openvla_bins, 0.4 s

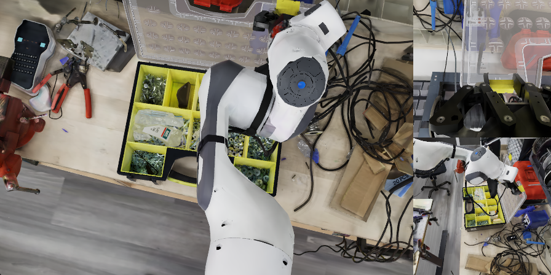R 166 -254 916, 9 -51 85, -99 -14 2, 43. Camera 1247, 0 -21 -98

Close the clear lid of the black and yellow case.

116 210 119 108 125 128 6
